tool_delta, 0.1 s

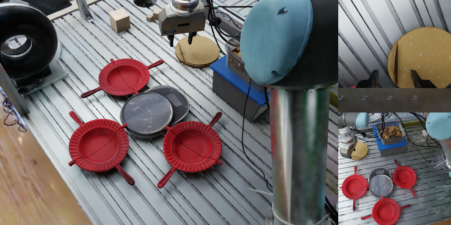R 56 671 790, 0 100 0, 98 0 19, 56. Camera 729, 2 81 59, 100 -2 0

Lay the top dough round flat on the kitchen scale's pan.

R500500503500500500500
